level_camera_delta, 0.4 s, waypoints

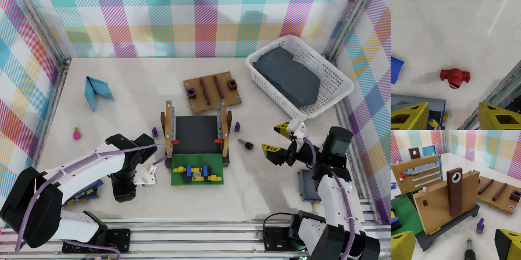R 218 778 421, -79 21 58, 59 0 81, 68. L -241 897 305, -26 96 -6, 29 2 -96, 43. Camera 967, -1 87 50, 100 1 0

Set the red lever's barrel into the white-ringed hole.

R499499500500499500501 L494519499498509498518
